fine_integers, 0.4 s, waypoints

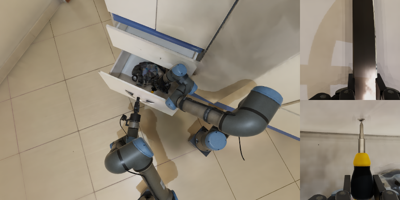R 534 -307 190, 29 38 -88, 85 31 41, 27. L 564 -168 177, 60 -80 0, 0 0 100, 23. Camera 293 -14 1269, 18 -19 -97, -71 -70 0
53400,-30725,18998,16541,25188,7553,2713,56419,-16820,17726,15129,5007,5022,2264

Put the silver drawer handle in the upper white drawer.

53483,-31052,19176,16516,25000,7367,0,56190,-16382,17725,15126,5005,5063,13
